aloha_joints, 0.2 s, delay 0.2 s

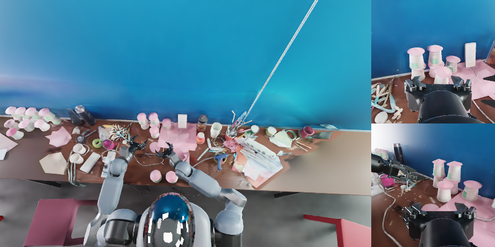R joints -36 71 -30 102 39 -30 22, 499 160 99, 67 60 -43, 66 -75 -1, 92. L joints 71 -55 -38 -111 -31 35 13, 547 290 136, 86 -27 -43, -30 -95 0, 83. Camera 46 -36 1277, 48 1 -88, 4 -100 1
[1.233, -0.967, -0.661, -1.937, -0.534, 0.608, 0.229, 0.81, -0.622, 1.233, -0.527, 1.782, 0.680, -0.519, 0.392, 0.89]

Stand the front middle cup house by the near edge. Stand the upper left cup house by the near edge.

[0.928, -0.892, -0.512, -1.623, -0.583, 0.559, 0.251, 0.74, -0.527, 1.429, -0.549, 1.448, 0.675, -0.406, 0.438, 0.81]
